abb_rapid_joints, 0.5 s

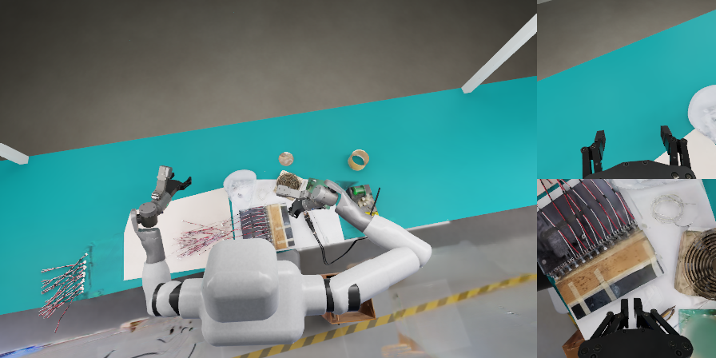R joints 51 65 -70 -117 38 54 41, 318 -139 116, 2 43 -90, 95 -30 -12, 8. L joints 7 26 -19 -116 -10 56 -33, 469 337 170, 79 -21 -58, -26 -96 -1, 72. Camera 55 -49 1254, 34 0 -94, -3 -100 -1
T_ROB_R: MoveAbsJ [51.1,65.0,-70.1,-117.0,38.4,54.4,40.6], vmax, fine, tool0;
T_ROB_R: g_MoveTo 7.8;
T_ROB_L: MoveAbsJ [7.5,26.4,-19.0,-116.4,-9.8,56.4,-33.5], vmax, fine, tool0;
T_ROB_L: g_MoveTo 72.4;

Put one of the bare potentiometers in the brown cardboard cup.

T_ROB_R: MoveAbsJ [55.4,57.2,-82.4,-127.8,37.7,68.2,25.9], vmax, fine, tool0;
T_ROB_R: g_MoveTo 7.6;
